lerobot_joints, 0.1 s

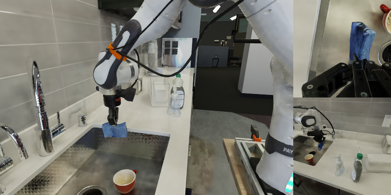R joints 2 36 -16 -107 15 140 -37, 609 -152 38, -3 0 -100, -22 98 1, 4. Camera 287 548 427, 23 -93 -30, -97 -24 0
{"j1.pos": 1.6, "j2.pos": 35.6, "j3.pos": -16.3, "j4.pos": -106.9, "j5.pos": 15.1, "j6.pos": 140.2, "j7.pos": -36.6, "grip.pos": 5}

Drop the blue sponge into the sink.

{"j1.pos": 1.2, "j2.pos": 41.1, "j3.pos": -13.9, "j4.pos": -105.6, "j5.pos": 17.1, "j6.pos": 146.2, "j7.pos": -34.9, "grip.pos": 0}
